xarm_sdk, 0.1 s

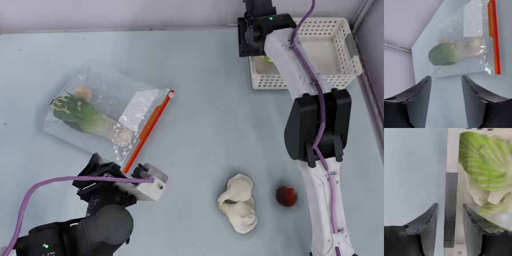R 610 -217 65, 61 -4 -79, 0 -100 6, 31. L 229 133 203, 96 -9 -25, -25 -62 -75, 40. Camera -8 -25 809, 45 -2 -89, -4 -100 0
right.set_servo_cartesian([610.5, -216.9, 64.6, 175.8, -37.8, 2.7])
right.set_gripper_position(313)
left.set_servo_cartesian([228.9, 132.7, 202.9, -108.3, -38.1, -83.8])
left.set_gripper_position(398)

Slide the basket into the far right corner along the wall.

right.set_servo_cartesian([584.0, -215.7, 133.5, 175.8, -39.3, 2.6])
right.set_gripper_position(323)
left.set_gripper_position(407)
